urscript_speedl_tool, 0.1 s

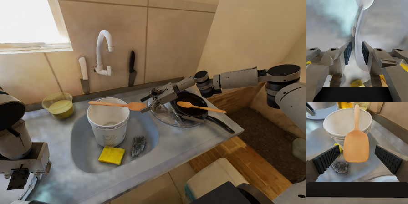R -26 411 470, -82 57 -6, -8 0 100, 75. L -323 432 150, -37 93 8, -91 -34 -24, 23. Base. Head -24 39. Camera 484, 5 63 78, 100 -8 0

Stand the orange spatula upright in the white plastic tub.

speedl(in_tool([0.000, 0.000, 0.000, 0.00, 0.00, 0.00]), a=5) # right
rq_move(3) # right
speedl(in_tool([0.001, -0.004, -0.204, 0.00, 0.00, 0.00]), a=5) # left
rq_move(176) # left
set_base([0.000, 0.000, 0.00])
set_head([0.00, 0.00])
